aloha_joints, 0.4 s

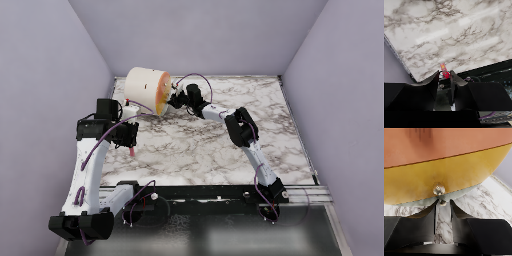R joints 37 144 108 24 -23 -5, 507 157 88, 48 85 -21, 87 -50 0, 27. L joints 0 60 67 -72 9 17, 196 295 204, 43 -14 -89, -30 -95 0, 30. Camera -113 44 852, 49 -1 -87, -1 -100 0
[0.002, 1.046, 1.170, -1.253, 0.165, 0.297, 0.33, 0.647, 2.511, 1.879, 0.414, -0.401, -0.091, 0.30]

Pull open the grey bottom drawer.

[0.002, 1.046, 1.170, -1.253, 0.165, 0.297, 0.17, 0.652, 2.524, 1.876, 0.407, -0.396, -0.094, 0.23]
